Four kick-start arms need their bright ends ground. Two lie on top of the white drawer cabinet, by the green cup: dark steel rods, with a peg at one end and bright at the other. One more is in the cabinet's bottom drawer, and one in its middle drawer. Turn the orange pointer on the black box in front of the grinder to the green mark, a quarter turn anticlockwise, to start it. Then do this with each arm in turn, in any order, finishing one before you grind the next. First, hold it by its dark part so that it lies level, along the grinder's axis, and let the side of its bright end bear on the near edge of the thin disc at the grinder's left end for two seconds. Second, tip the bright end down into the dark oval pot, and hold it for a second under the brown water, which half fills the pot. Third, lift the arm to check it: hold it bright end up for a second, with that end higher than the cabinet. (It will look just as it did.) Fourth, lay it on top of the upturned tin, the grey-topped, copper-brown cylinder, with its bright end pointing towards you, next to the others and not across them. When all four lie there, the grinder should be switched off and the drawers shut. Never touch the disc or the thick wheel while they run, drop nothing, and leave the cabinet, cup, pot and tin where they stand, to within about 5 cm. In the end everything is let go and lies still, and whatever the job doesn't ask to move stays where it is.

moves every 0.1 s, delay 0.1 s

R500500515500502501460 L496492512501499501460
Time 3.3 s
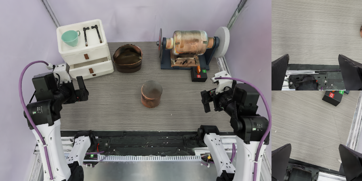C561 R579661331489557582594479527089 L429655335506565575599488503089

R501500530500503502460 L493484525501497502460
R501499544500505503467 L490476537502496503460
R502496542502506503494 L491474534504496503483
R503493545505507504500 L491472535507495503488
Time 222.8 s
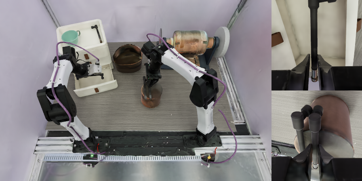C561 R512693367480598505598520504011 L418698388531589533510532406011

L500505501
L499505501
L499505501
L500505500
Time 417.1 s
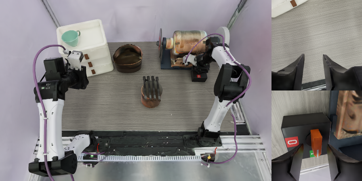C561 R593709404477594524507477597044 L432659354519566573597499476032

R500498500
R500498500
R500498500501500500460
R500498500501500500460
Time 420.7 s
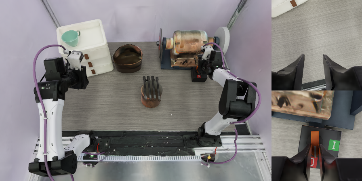C561 R594707404500564577600497502014 L432659354519566573597499476032

R507506506503524504490
R507506506504517503490
R507505506504511502490
R507506506503510502490
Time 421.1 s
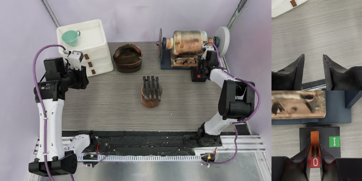C561 R594707404509564576599498490014 L432659354519566573597499476032

R506506506503509502490
R506506506503509502490
R506505506503509502490
R506505506503508502490
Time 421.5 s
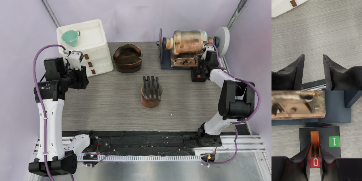C561 R594707404510564576599498489014 L432659354519566573597499476032

R506506506503508502490
R504501503501504501490
R501497500500500500490
R501497500500500500521
R501497500500500500521
R501497500500500500519
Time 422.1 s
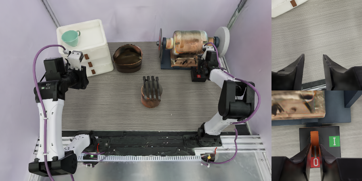C561 R593707403510565575599499488032 L432659354519566573597499476032

R502494504
R502492506504500499500
R502491507504500499500
R502491507504500499500
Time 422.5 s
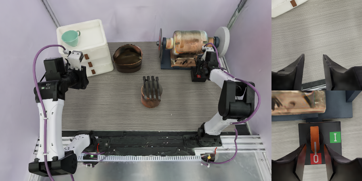C561 R593708402510567574599499488034 L432659354519566573597499476032

R502492507504500499500
R502493507504500499500
R500482497502500499500
R499472486500501499500
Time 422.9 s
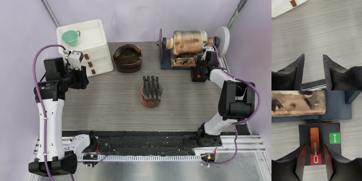C561 R593707403510565575599499488034 L432659354519566573597499476032

R492460475
R486455467497501500500
R475452464498500500500
R467452462498499500500
